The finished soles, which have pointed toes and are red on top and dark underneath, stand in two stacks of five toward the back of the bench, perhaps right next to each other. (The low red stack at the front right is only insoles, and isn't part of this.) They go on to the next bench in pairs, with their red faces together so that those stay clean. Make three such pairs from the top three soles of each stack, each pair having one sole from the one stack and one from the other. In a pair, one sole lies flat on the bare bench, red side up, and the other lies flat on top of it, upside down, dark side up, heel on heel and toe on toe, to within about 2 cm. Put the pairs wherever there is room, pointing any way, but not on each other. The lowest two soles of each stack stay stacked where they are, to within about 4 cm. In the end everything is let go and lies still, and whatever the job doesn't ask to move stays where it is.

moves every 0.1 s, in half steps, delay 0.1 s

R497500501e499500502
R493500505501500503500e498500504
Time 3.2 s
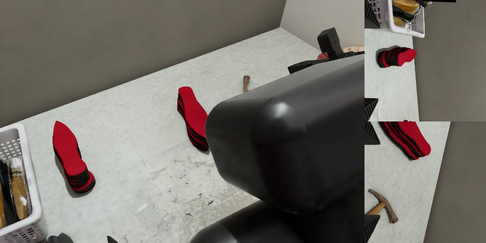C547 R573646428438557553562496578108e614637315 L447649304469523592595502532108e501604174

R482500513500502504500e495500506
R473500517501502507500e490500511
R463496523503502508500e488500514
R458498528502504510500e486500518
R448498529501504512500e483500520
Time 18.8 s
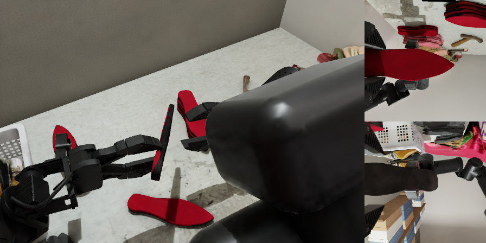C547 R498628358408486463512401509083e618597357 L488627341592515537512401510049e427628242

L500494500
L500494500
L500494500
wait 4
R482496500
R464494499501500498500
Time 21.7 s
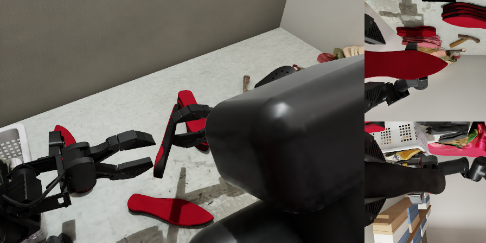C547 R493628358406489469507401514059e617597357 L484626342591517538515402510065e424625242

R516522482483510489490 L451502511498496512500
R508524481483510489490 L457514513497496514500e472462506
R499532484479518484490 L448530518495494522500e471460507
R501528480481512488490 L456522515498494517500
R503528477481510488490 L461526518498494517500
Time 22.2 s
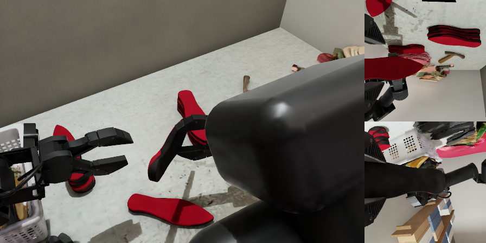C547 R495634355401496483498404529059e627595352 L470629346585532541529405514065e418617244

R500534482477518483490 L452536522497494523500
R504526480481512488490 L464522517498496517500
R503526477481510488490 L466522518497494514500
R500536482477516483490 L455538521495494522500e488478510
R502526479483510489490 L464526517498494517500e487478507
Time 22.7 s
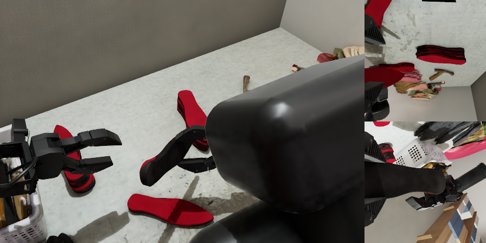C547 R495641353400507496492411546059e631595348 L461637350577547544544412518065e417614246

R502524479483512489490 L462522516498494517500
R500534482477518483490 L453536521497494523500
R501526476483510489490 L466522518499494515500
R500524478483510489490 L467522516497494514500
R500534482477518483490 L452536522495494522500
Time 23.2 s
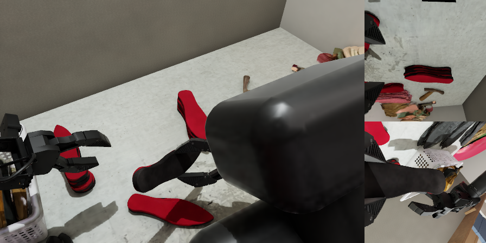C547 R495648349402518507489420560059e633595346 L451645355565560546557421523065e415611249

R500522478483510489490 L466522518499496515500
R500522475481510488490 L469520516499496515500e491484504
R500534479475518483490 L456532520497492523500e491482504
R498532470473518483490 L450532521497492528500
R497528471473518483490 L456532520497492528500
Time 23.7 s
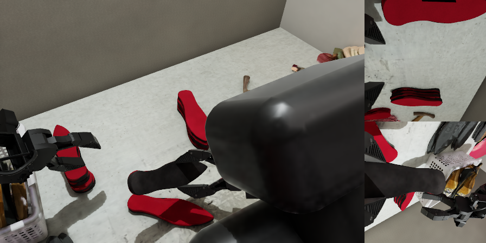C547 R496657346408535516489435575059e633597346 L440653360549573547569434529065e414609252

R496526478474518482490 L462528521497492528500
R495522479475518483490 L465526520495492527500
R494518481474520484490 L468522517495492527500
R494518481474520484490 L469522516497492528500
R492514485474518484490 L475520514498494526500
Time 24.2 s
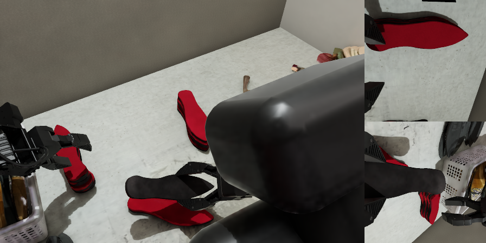C547 R497666342420555522496457590059e627603348 L429661365525585547581455538065e415609254

R493512487475518483490 L480518512496494525500
R491510491475520483490 L481516510495494527500
R490510493474520484490 L484512510497494528500
R490512497476520485490 L485512510498492526500
R493514496479518484490 L491512509497494523500
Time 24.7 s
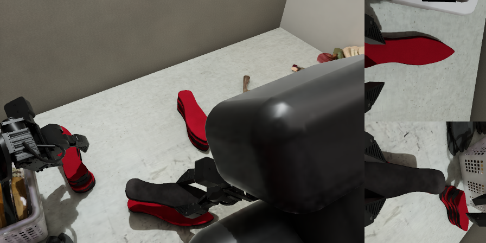C547 R497671339435574520508480598059e616610350 L422665368499590544586478545065e416611257

R494508499485512490490 L498512504497498514500
R493504501488510494490 L496508503498498512500
R496508498487512491490 L489506503499496515500
R496510495483512489490 L495508506499496515500
R494504499490508493490 L496506503500498509500
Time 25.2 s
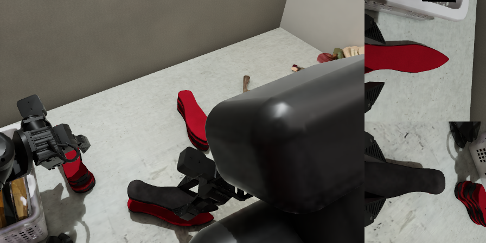C547 R497675338446583515518494598059e608614351 L420667369483589542586493550065e418613259

R495504502492508494490 L499508502498500508500
R498508495489510492490 L492508503498498512500
R496504500493506496490 L498506504499498506500
R493498501
R497498501
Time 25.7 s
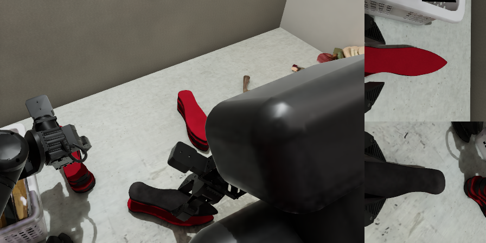C547 R497676337452587512525500597059e603615352 L419668369476588540586500551065e419614260

hold
hold
hold
hold
hold
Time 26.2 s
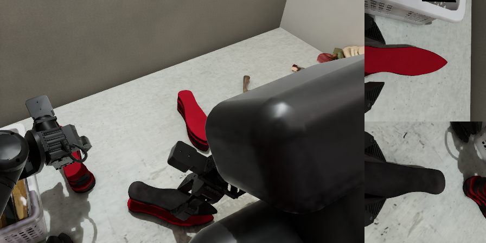C547 R497676338452587512525500597059e604615352 L419668369476589540586500551065e419614260

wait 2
R498518499
R496534500
R500546496
R501546494
R504528493499500497524
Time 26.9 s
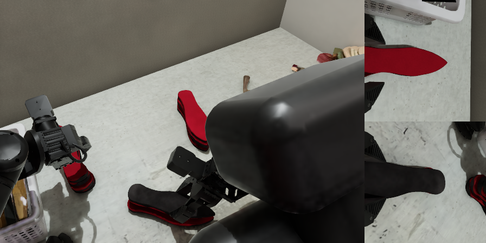C547 R496682338451586513525500597059e604617350 L419668369476588540586500551065e419614260

R503510495499500497524
R500502496498500499521
R501504498498500499510
hold
hold
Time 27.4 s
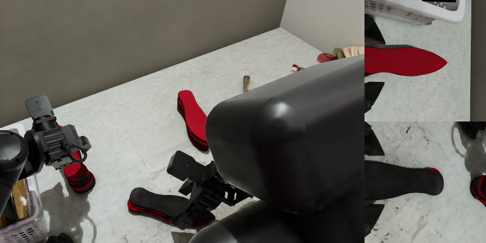C547 R496684338452587512525500597082e604618350 L419668369476588540586500551065e419614260

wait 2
R501474498
R500448500500502500500
R498432538502514501500
R500434568502524501500
R504458583502526501500
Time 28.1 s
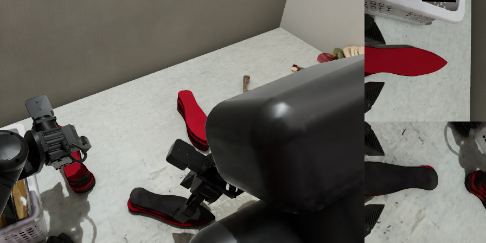C547 R497675341454588514531501595082e603616352 L419668369476588540586500551065e419614260

R506484582502522501500
R510496580500522500500
R504496552500514500500
R504496552500514500496
R507496565500520500500
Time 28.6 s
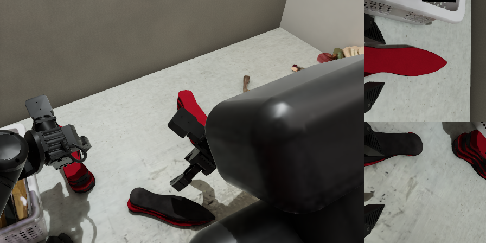C547 R498671358457587522547501588082e605612354 L419668369476588540586500551065e419614260

R508494579503524499500
R507496551501514498500
R505496550500514500500
R505496564500518500500
R507494578500522500500
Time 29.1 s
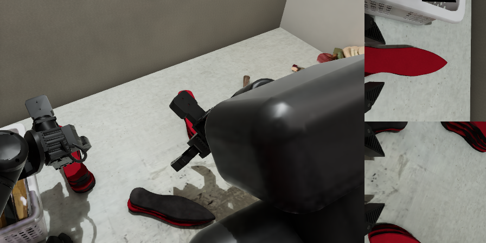C547 R500671372461588529560500580078e604611355 L419668369476588540586500551065e419614260

R503494551500514500500
R503496551500514500500
R504496561500520500500
R508494579502524501500
R504494549500514500500
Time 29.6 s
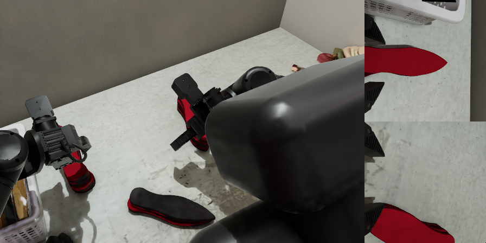C547 R501670388467588534572500569078e602610356 L419668369476588540586500551065e419614260

R504494549500514500494
R503494563500518500494
R509494577500522500495
R505494550500514500500
R504494549500514500500
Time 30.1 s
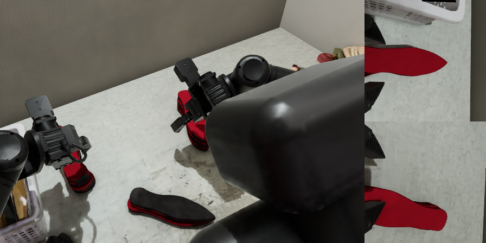C547 R503669403473588539582500557073e598608358 L419668369476588540586500551065e419614260

R503496563500518500500
R507494576502524501500
R505494550502516501500
R504494547500514500500
R504496556500516500500
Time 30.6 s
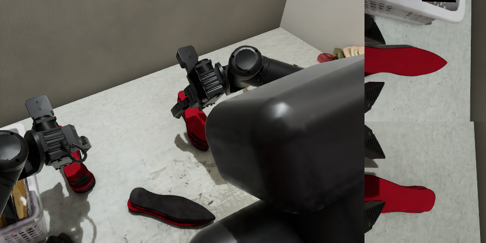C547 R504669416479588542589500545073e593607360 L419668369476588540586500551065e419614260

R506494557500516500500
R504494545500512500500
R501494532502508501500
R501496528502506501495
R501498523500506500495
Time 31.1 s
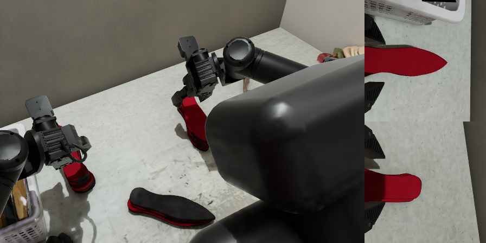C547 R505668427483588544594500535072e587605361 L419668369476588540586500551065e419614260

R502496522501506498500
R501496519501506498500
R502498517
R503498515500504500500
R502500514500504500500
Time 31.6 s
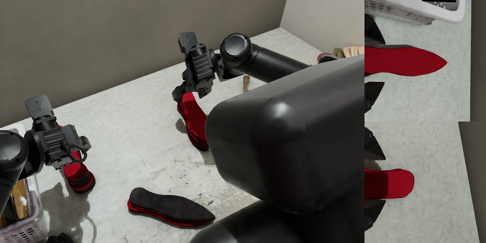C547 R506668432486588544595500531068e584604362 L419668369476588540586500551065e419614260

R500500513
R500498509
R503498504
hold
hold
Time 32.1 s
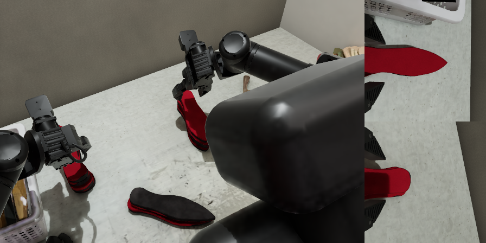C547 R506668433486589544596500529068e583603362 L419668369476588540586500551065e419614260

R502518505503502499500
R501536507
R502548501
R504546497
R504528497498500499460
R502514496498500499460
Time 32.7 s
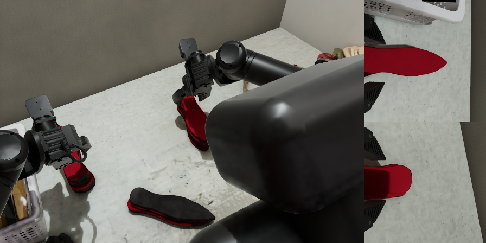C547 R506675435487588546596500528065e582605361 L419668369476588540586500551065e419614260

R500504500500500500460
R500502500500500500460
R500502500500500500460
R500502500500500500460
R500478500
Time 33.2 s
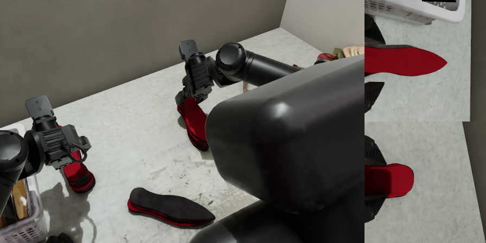C547 R506676434487588545596500528050e582605361 L419668369476588540586500551065e419614260

R500456500
R486434484500492500490
R476426469502482501490
R466460453501474503490
R467494447500472500490
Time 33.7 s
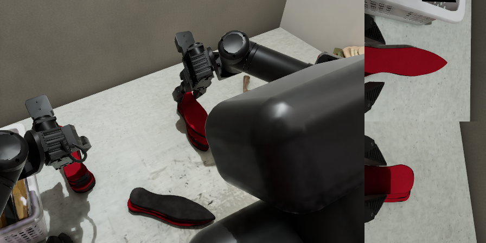C547 R503666429483589543593500537050e583603362 L419668369476588540586500551065e419614260

R474510450498478499490
R475514449500478500490
R471514444500474500490
R475514449499476497490
R474512450501476498490
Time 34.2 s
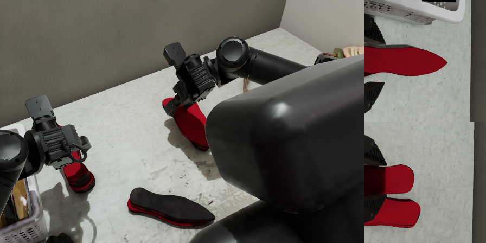C547 R495668415474589538583500556050e585604362 L419668369476588540586500551065e419614260

R467512442500474500490
R473512448498478499490
R473512448501476498490
R469512443501472498490
R470512446498476499490
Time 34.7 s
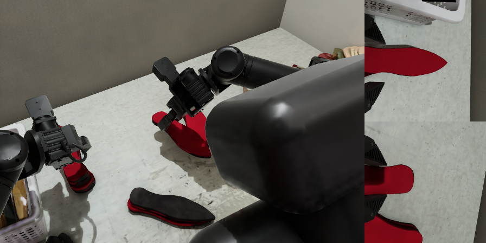C547 R488672402468589531569499573050e584605361 L419668369476588540586500551065e419614260

R471510451500478500490
R468510445500474500490
R471508448500476500490
R470508450500476500490
R468510445500472500490
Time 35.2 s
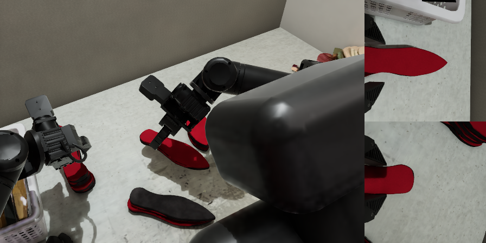C547 R481676388462590523551500586050e581606361 L419668369476588540586500551065e419614260

R471508448501476498490
R475506457501480498490
R476506460500482500490
R478506464502484501490
R484504471502486501490
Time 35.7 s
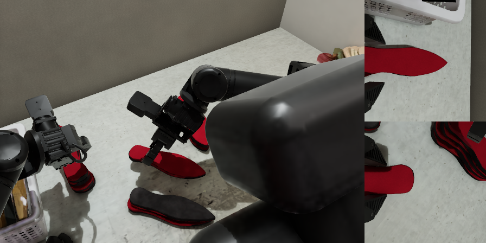C547 R474679377459590515534500594050e577606360 L419668369476588540586500551065e419614260

R488500480500490500490
R490498485500492500490
R490500488500494500490
R492500489500494500490
R492500489502494501490
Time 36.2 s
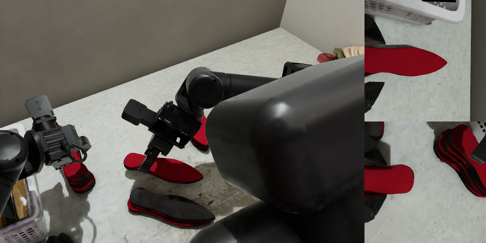C547 R471680371458590511526501596050e575606360 L419668369476588540586500551065e419614260

R493500492503494499490
R491500486500494500490
R493498492
R496498498
R497496501
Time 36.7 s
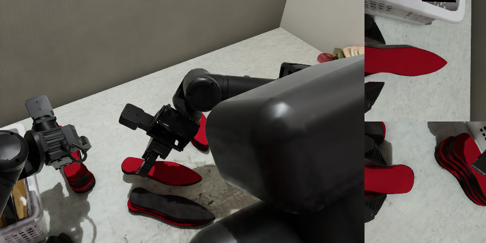C547 R470681369458590509523501597050e574606360 L419668369476588540586500551065e419614260

R497496501
R499496502
R499496502
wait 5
R500518500 L497516496
R500536500 L492534494
R504550497 L495548493
R504548493 L501548494
